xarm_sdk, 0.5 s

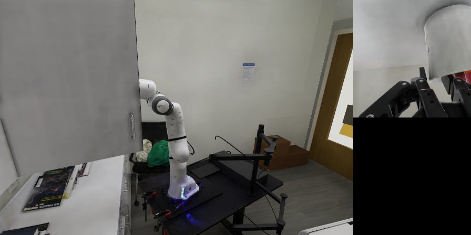R 747 -165 632, 78 -7 -62, 20 97 14, 29. Camera 563 863 857, -51 -81 -29, -84 54 0
arm.set_servo_cartesian([747.2, -164.8, 631.9, 167.5, 50.9, 158.7])
arm.set_gripper_position(277)

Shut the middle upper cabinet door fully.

arm.set_servo_cartesian([746.6, -165.9, 641.2, 167.3, 51.7, 158.5])
arm.set_gripper_position(267)
